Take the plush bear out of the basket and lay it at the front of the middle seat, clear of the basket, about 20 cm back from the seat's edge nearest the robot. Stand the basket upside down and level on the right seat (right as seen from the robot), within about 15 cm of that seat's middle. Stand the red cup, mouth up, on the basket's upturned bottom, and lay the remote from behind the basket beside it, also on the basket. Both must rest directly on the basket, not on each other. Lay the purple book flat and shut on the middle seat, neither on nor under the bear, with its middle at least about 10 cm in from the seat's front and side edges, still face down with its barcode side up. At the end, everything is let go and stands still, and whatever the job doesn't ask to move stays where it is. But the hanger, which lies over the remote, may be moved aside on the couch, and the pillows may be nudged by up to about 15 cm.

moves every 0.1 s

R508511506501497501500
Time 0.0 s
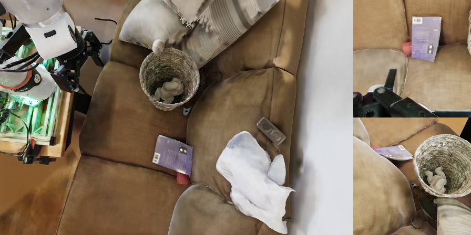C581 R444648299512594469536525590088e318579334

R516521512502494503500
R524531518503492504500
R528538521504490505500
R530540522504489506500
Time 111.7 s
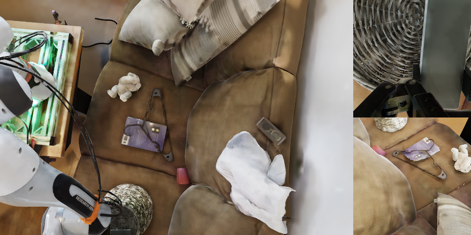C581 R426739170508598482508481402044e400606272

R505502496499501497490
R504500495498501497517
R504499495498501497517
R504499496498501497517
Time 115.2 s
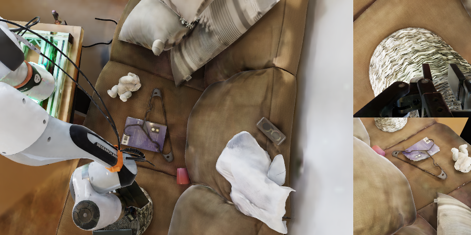C581 R458733205513598489562483424024e402596288

R512502541500482504500
R512507541500482504500
R513510541500481504500
R511512538500482504500
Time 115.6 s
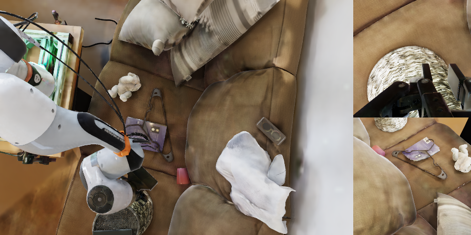C581 R465736217513599492575485436024e404596290

R512517536499482504500
R512522534499482504500
R512526533499482504500
R512530532499482504500
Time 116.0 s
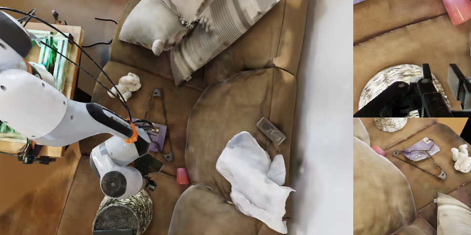C581 R471742228512599495586487450024e407598291

R513532531499482504500
R515532529499482504500
R511524519499487503500
R513524517498487503500
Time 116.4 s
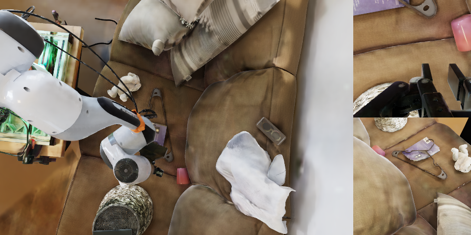C581 R475751237511599497593489464024e411603292

R515525519498486503500
R517529523499483504500
R513523518499487503500
R514525518499487503500
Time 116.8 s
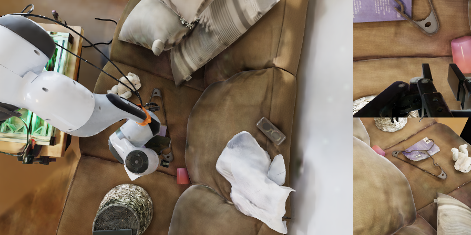C581 R480758244509600499597491477024e415608292

R515527519498486503500
R518531522498483503500
R513525517498487503500
R513529516499487503500
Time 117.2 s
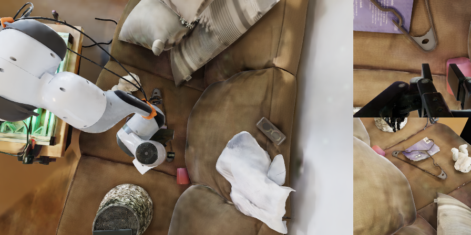C581 R484765251508600500599492490024e419614293

R512533515499487503500
R513536515499486503500
R511543514498486503500
R510547512498486503500
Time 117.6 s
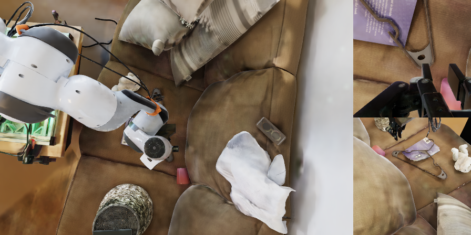C581 R488775257506600501600494502024e423621293

R509548510498487503500
R507537505498490502500
R506532502498492502500
R505527501498493501500
